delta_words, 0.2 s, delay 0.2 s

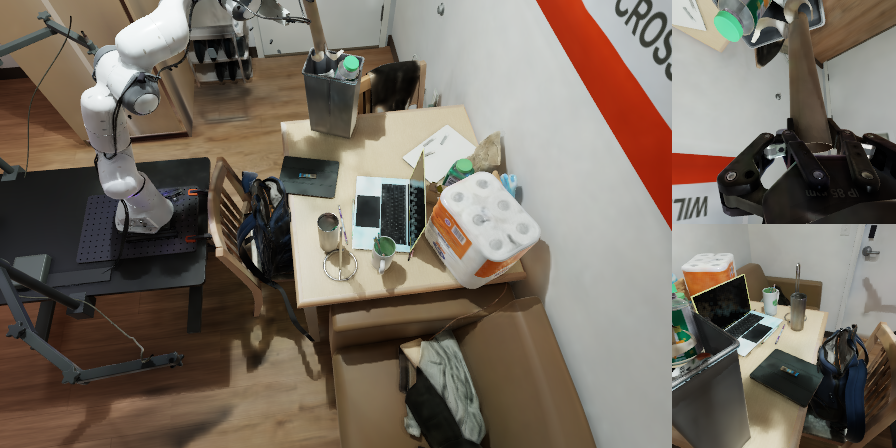R -93 864 1309, 49 64 59, -79 3 61, 43. Camera 1504, 0 89 46, 100 -1 0

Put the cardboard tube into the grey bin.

R right 12 down 58 away 25 tipnear 5 tipleft 5 close 41
